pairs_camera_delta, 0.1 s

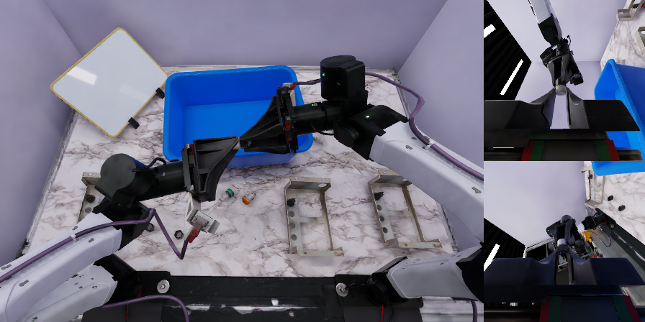R 15 -40 496, -98 15 16, 22 71 67, 20. L -18 -25 493, 98 -21 -5, 12 34 93, 23. Camera 715, 1 -47 -89

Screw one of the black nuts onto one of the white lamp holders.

R: position x=+2 y=+0 z=-8 rotation rx=-24.7 ry=+2.3 rz=+2.9 grip=-20 | L: position x=+1 y=-1 z=-8 rotation rx=+23.6 ry=-3.0 rz=-2.5 grip=-23
